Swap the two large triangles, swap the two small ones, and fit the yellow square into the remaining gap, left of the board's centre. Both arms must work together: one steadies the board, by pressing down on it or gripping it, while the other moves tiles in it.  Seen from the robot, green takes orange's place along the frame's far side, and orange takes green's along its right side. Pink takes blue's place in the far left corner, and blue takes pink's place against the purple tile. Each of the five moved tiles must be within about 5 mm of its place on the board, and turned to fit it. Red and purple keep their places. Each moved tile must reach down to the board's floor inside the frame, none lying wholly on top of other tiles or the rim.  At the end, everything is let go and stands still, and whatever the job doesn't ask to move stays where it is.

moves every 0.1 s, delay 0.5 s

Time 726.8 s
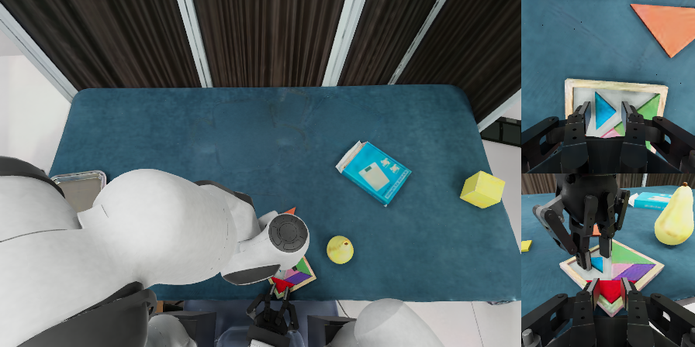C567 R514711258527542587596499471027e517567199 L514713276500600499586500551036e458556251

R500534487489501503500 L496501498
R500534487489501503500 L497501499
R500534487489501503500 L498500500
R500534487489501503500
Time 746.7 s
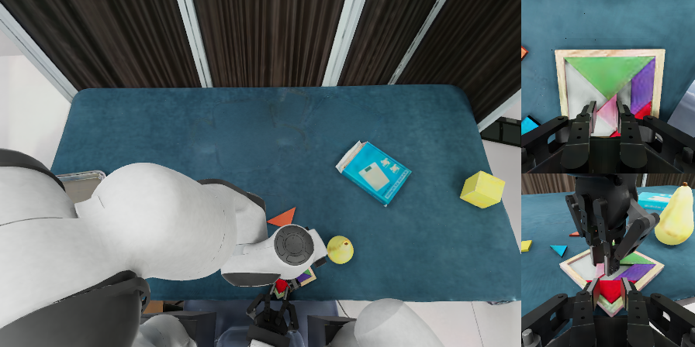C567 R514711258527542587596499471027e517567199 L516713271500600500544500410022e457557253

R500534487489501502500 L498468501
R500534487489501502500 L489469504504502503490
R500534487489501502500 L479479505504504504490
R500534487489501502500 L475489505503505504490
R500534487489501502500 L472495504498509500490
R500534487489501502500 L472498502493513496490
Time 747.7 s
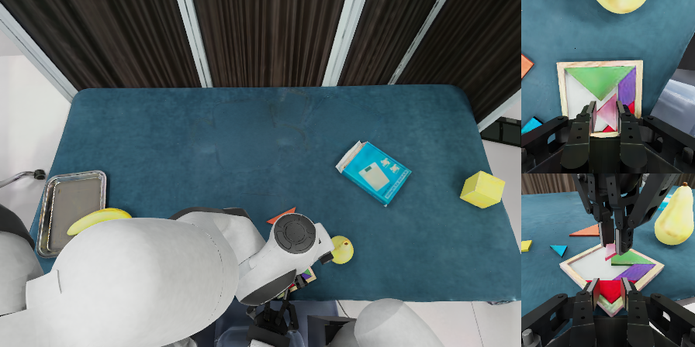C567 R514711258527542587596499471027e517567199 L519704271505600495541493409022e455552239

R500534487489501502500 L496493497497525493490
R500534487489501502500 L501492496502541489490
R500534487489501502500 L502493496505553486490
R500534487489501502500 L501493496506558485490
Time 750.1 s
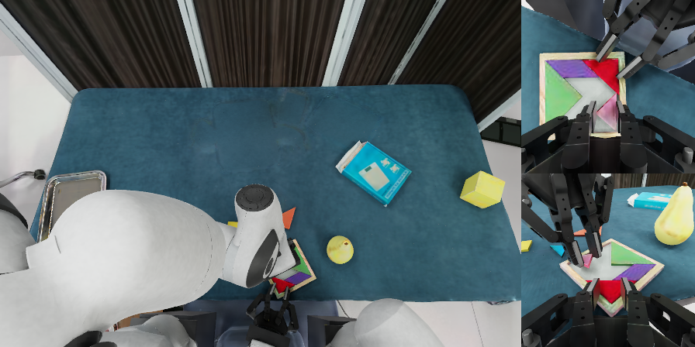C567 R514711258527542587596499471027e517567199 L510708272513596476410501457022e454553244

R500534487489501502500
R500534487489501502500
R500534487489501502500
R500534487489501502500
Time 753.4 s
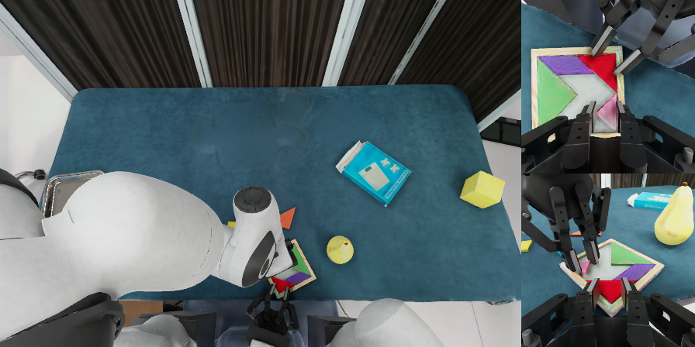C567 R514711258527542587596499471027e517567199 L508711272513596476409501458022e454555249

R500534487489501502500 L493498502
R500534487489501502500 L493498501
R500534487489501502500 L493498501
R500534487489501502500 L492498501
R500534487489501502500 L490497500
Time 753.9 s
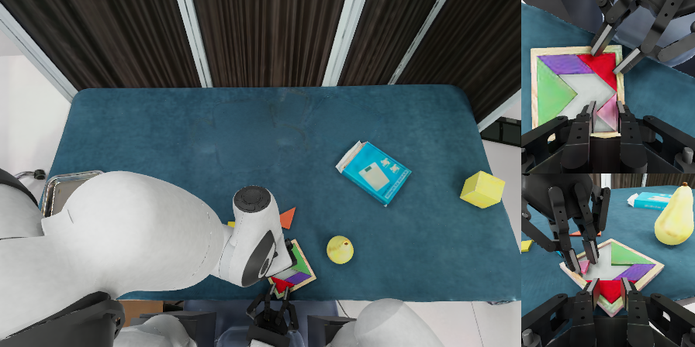C567 R514711258527542587596499471027e517567199 L508711273513596476409502459022e453555249

R500534487489501502500 L491497500
R500534487489501502500 L491498500
R500534487489501502500 L492498501
R500534487489501502500 L492498501
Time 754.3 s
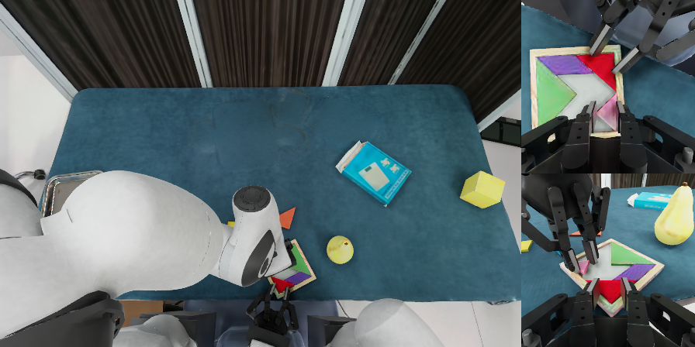C567 R514711258527542587596499471027e517567199 L508711272513596475408502460022e453555249

R500534487489501502500 L492498501
R500534487489501502500 L493498501
R500534487489501502500 L493498501
R500534487489501502500 L493498501
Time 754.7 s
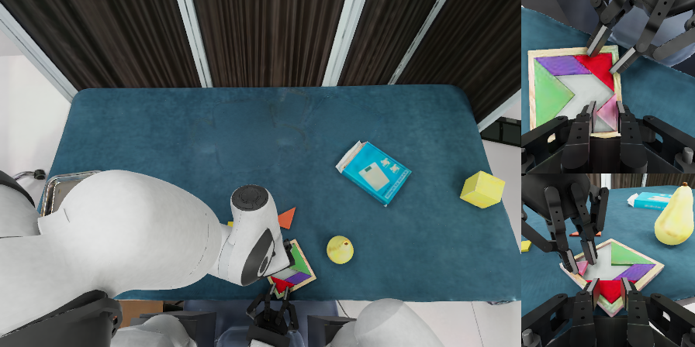C567 R514711258527542587596499471027e517567199 L508711272513596475408502461022e453555249

R500534487489501502500 L493498501
R500534487489501502500 L493498501
R500534487489501502500 L494498501
R500534487489501502500 L495499502
R500534487489501502500 L495499502501500501514
R500534487489501502500 L495499502501500501513
R500534487489501502500 L495499502501500501513
R500534487489501502500 L496498502501500501508
R500534487489501502500 L499494501
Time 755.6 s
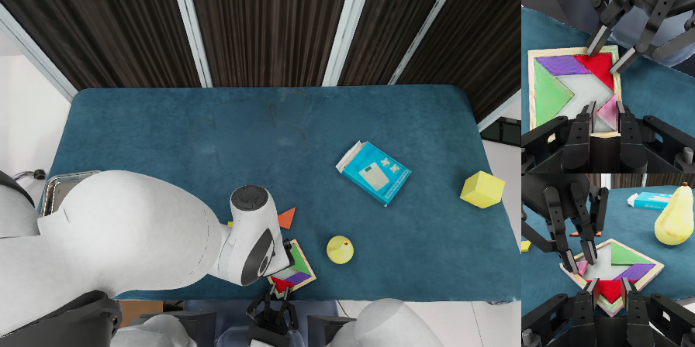C567 R514711258527542587596499471027e517567199 L508711272513596475408502460022e453555249

R500534487489501502500 L502490499
R500534487489501502500 L506489499501503500500
R500534487489501502500 L510489498502504500500
R500534487489501502500 L519492499505510500538
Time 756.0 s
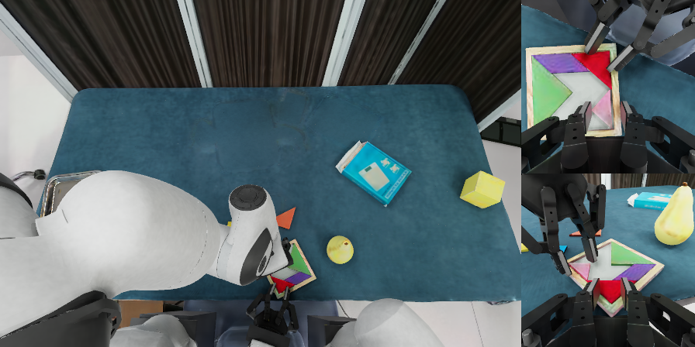C567 R514711258527542587596499471027e517567199 L506711273513596475408502460035e453554248

R500534487489501502500 L527495499508515500538
R500534487489501502500 L535497499510519499537
R500534487489501502500 L543498500512520498525
R500534487489501502500 L546499501511520497513
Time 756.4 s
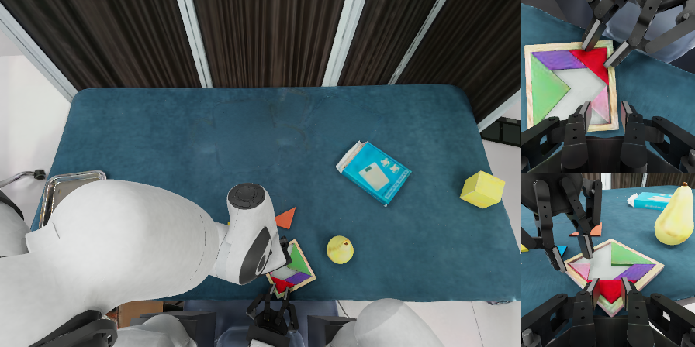C567 R514711258527542587596499471027e517567199 L506709274512597477408502462035e453553245

R500534487489501502500 L546501500509518496500
R500534487489501502500 L540503498506513495500
R500534487489501502500 L536507497503511494500
R500534487489501502500 L533509496502509494500
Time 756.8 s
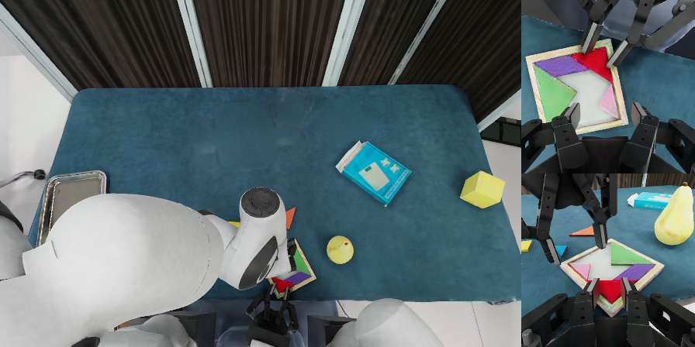C567 R514711258527542587596499471027e517567199 L510707275506599485402503480072e454553243

R500534487489501502500 L531510496501508495500
R500534487489501502500 L530511495500507495500
R500534487489501502500 L527510494499505496500
R500534487489501502500 L526512494499504496500
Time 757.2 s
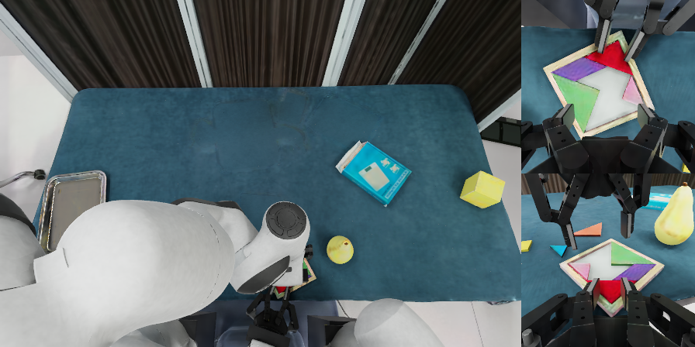C567 R514711258527542587596499471027e517567199 L518705276505600496400505500072e456553243

R500534487489501502500 L525513495499503496500
R500534487489501502500 L524513494498502496500
R500534487489501502500 L521514494497501496500
R500534487489501502500 L519514493497500497500
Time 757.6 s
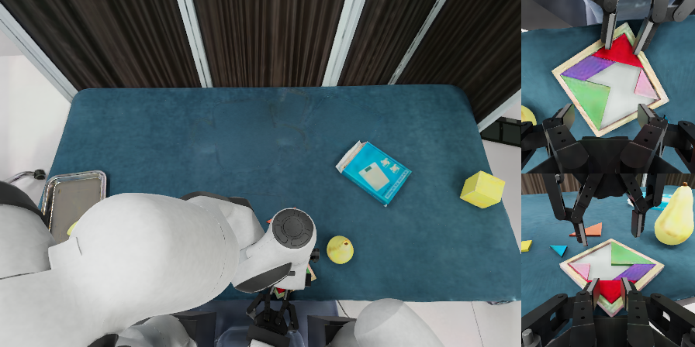C567 R514711258527542587596499471027e517567199 L521706277507600500401507510072e457554245

R500534487489501502500 L517513494497499497500
R500534487489501502500 L517511494497498497500
R500534487489501502500 L517510494497498497500
R500534487489501502500 L516510494497498497500
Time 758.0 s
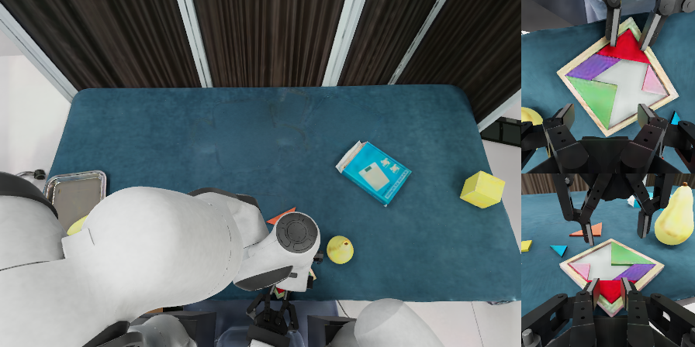C567 R514711258527542587596499471027e517567199 L524707277508600502401508515072e458555247

R500534487489501502500 L516510494497498498500
R500534487489501502500 L514510494496499498500
R500534487489501502500 L509509494497499499500
R500534487489501502500 L505508496
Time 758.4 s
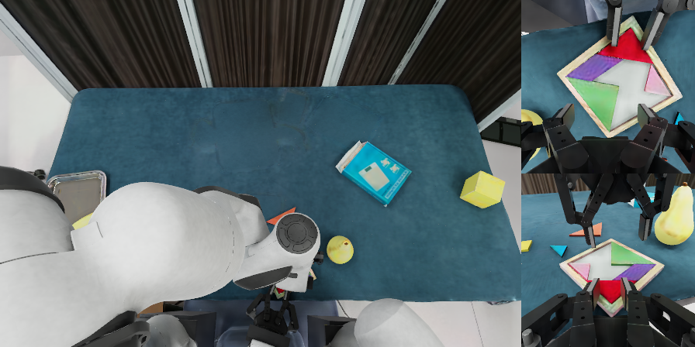C567 R514711258527542587596499471027e517567199 L524707277508600502401508515072e459556248

R500534487489501502500 L501505497
R500534487489501502500
R500534487489501502500 L498498500
R500534487489501502500 L498496501
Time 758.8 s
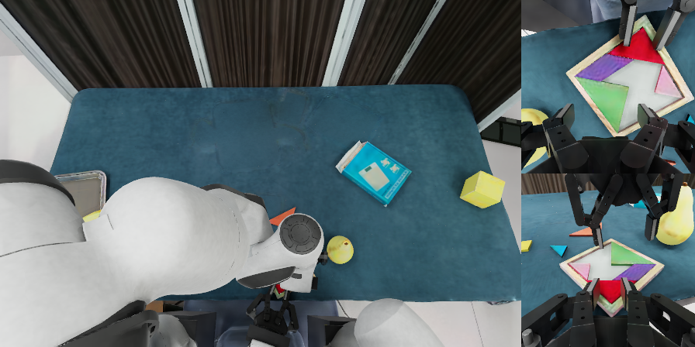C567 R514711258527542587596499471027e517567199 L528709276510599501401510514072e460557250

R500534487489501502500 L498496501
R500534487489501502500 L498496501
R500534487489501502500 L498496501
R500534487489501502500 L498496501
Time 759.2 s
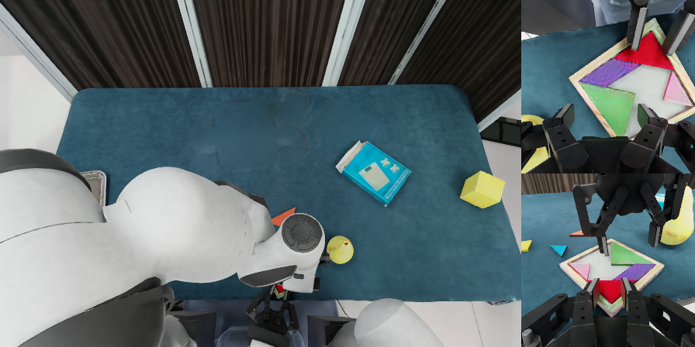C567 R514711258527542587596499471027e517567199 L528711275511599499401511513072e462558253

R500534487489501502500 L498496501
R500534487489501502500 L498496501
R500534487489501502500 L497497500
R500534487489501502500 L497498499
R500534487489501502500 L496500498
R500534487489501502500 L496501497
R500534487489501502500 L497501497
R500534487489501502500 L498500498
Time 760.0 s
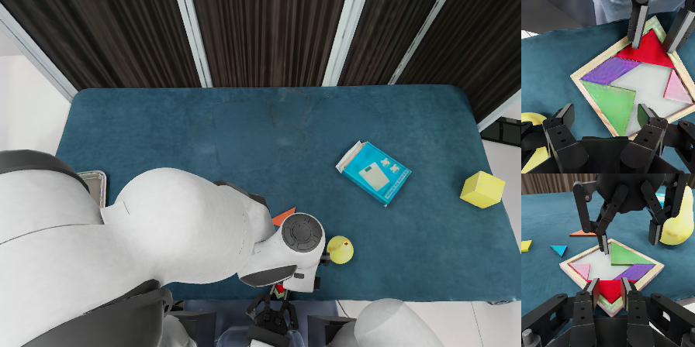C567 R514711258527542587596499471027e517567199 L529710276511599500401511513072e461558253

R500534487489501502500
R500534487489501502500
R500534487489501502500
R500534487489501502500
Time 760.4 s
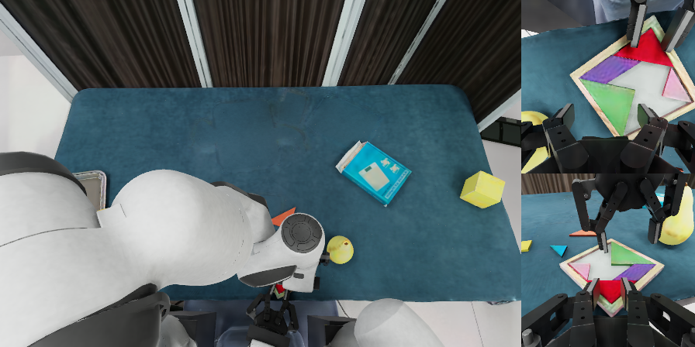C567 R514711258527542587596499471027e517567199 L528710276511599500401511513072e461558252

R500534487489501502500
R500534487489501502500
R500534487489501502500 L500503500
R500534487489501502500 L500506500
R500534487489501502500 L500508501
R500534487489501502500 L500509501
R500534487489501502500 L501510500
R500534487489501502500 L503510499
R500534487489501502500 L504510499
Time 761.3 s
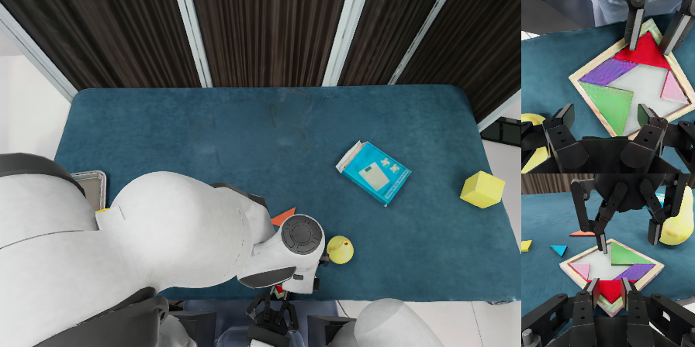C567 R514711258527542587596499471027e517567199 L528710275510599500401510513072e461558252

R500534487489501502500 L504510499
R500534487489501502500 L504510499
R500534487489501502500 L505510499
R500534487489501502500 L505509499
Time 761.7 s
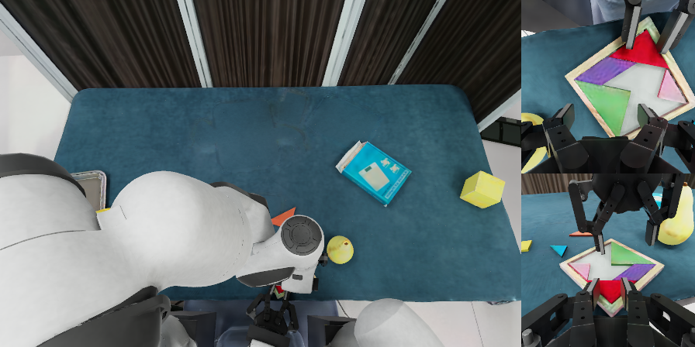C567 R514711258527542587596499471027e517567199 L527710276509600501401509513072e461558252

R500534487489501502500 L505509498
R500534487489501502500 L505509498
R500534487489501502500 L505509499
R500534487489501502500 L505508499
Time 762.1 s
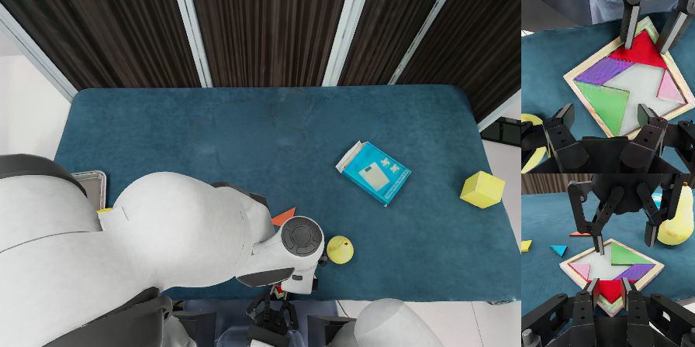C567 R514711258527542587596499471027e517567199 L527711276509600501401509513072e462558252

R500534487489501502500 L505505500
R500534487489501502500 L505502502
R500534487489501502500 L505499503
R500534487489501502500 L503498503
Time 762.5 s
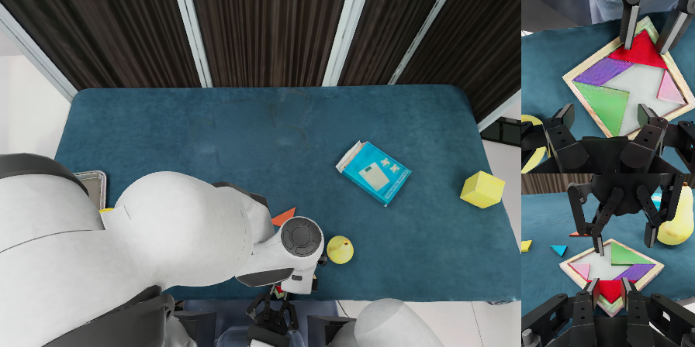C567 R514711258527542587596499471027e517567199 L527712276509600501401509513072e462558252

R500534487489501502500 L501498502
R500534487489501502500
R500534487489501502500 L498499500
R500534487489501502500 L498499499
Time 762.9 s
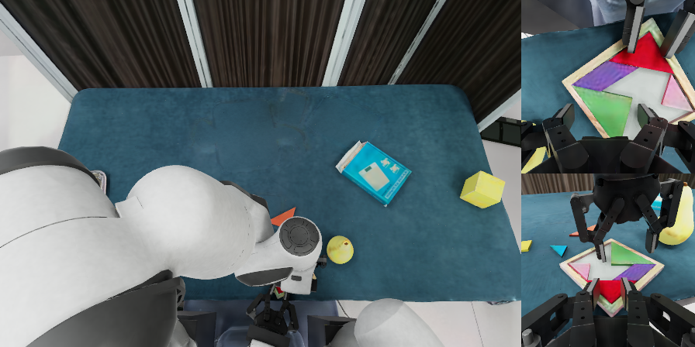C567 R514711258527542587596499471027e517567199 L528713275510599499401511513072e463559255

R500534487489501502500 L498499499
R500534487489501502500 L498499500
R500534487489501502500 L498499499
R500534487489501502500 L498499500
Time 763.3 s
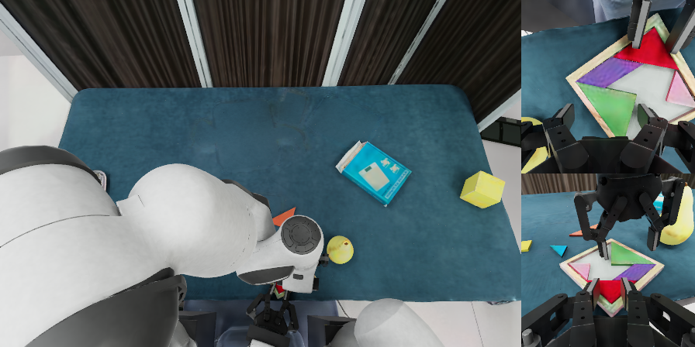C567 R514711258527542587596499471027e517567199 L528713276511599499401510513072e463560255

R500534487489501502500 L498499500
R500534487489501502500 L498499500
R500534487489501502500 L498499500
R500534487489501502500 L498499500
R500534487489501502500
R500534487489501502500
R500534487489501502500 L499498500
R500534487489501502500 L499497500
R500534487489501502500 L499497500
R500534487489501502500 L499497500
R500534487489501502500 L499497501
R500534487489501502500 L498498501
R500534487489501502500 L498498501
R500534487489501502500
R500534487489501502500
R500534487489501502500 L499500498
R500534487489501502500
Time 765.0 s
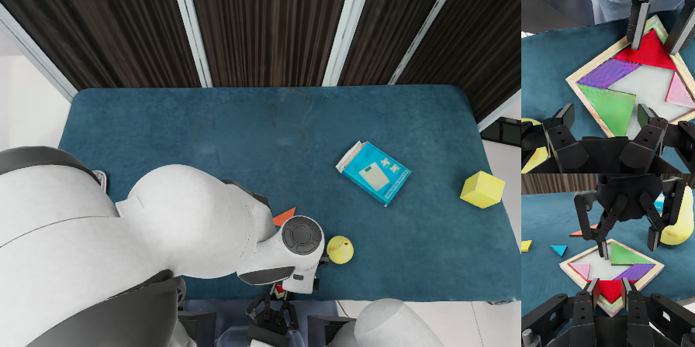C567 R514711258527542587596499471027e517567199 L528713276510599500401510513072e463559255

R500534487489501502500
R500534487489501502500
R500534487489501502500 L501501500
R500534487489501502500
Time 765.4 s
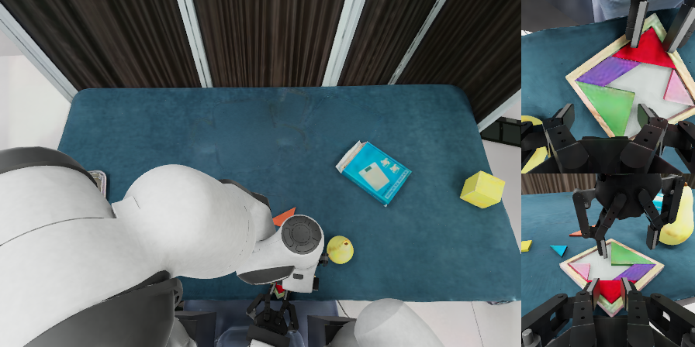C567 R514711258527542587596499471027e517567199 L528712276510599500401510513072e463559254

R500534487489501502500
R500534487489501502500
R500534487489501502500
R500534487489501502500
R500534487489501502500
R500534487489501502500
R500534487489501502500
R500534487489501502500
R500534487489501502500
R500534487489501502500
R500534487489501502500
R500534487489501502500
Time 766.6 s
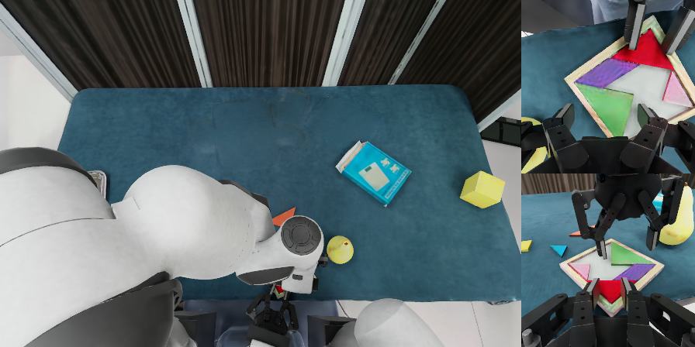C567 R514711258527542587596499471027e517567199 L528713276510599500401510513072e463559254

R500534487489501502500 L501501500499500500482
R500534487489501502500 L501501500499500500482
R500534487489501502500 L501501500499500500483
R500534487489501502500
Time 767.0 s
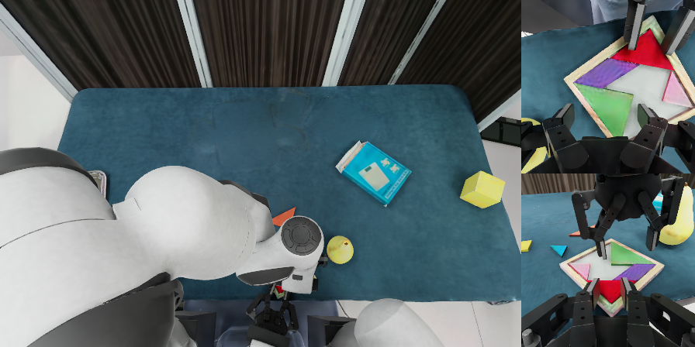C567 R514711258527542587596499471027e517567199 L528713276510600500401510513072e463559254

R500534487489501502500
R500534487489501502500
R500534487489501502500
R500534487489501502500
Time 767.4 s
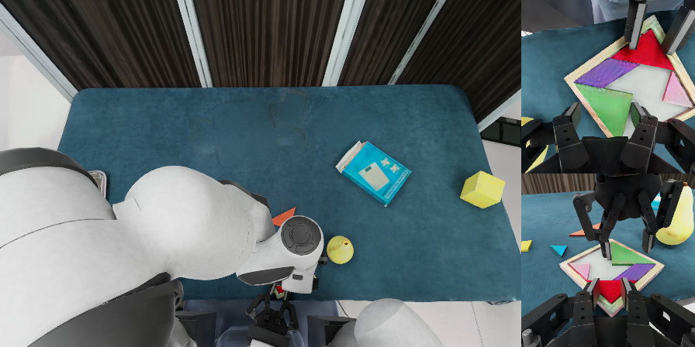C567 R514711258527542587596499471027e517567199 L527713276510600500401510513055e463559254

R500534487489501502500
R500534487489501502500
R500534487489501502500
R500534487489501502500
R500534487489501502500
